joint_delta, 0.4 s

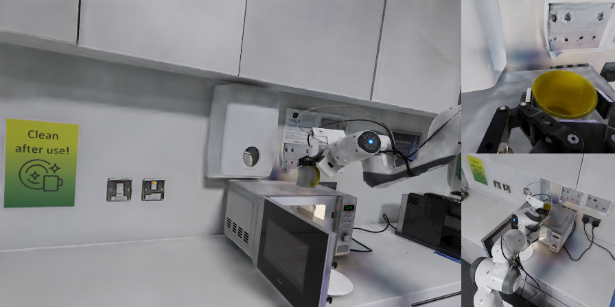R joints 16 6 -12 -105 -86 166 -87, 759 79 355, 91 -19 -36, -20 -98 1, 81. Camera -123 937 480, 87 -49 -9, -48 -87 11

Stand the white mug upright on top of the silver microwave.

R499525495522450512553459
